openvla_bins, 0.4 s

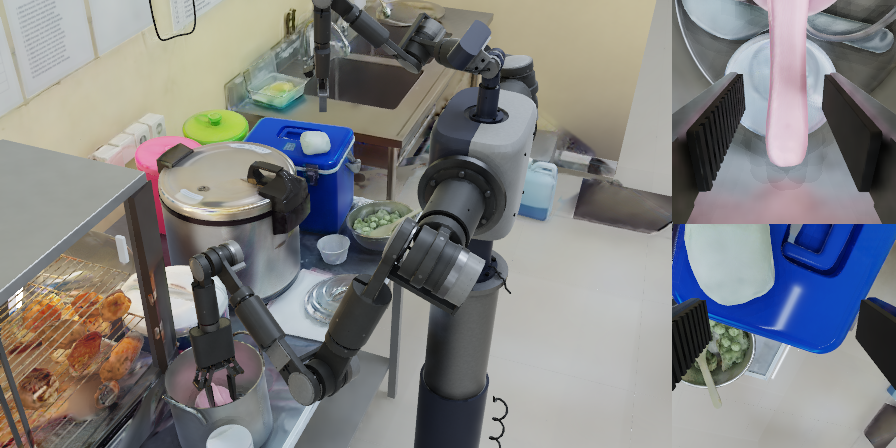R -41 -357 2289, -1 73 68, -6 -68 73, 72. L -254 392 1732, 7 90 42, 85 -28 45, 43. Camera 1426, 0 -83 -56

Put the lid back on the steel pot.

128 128 128 128 128 128 254 128 59 97 127 125 124 98
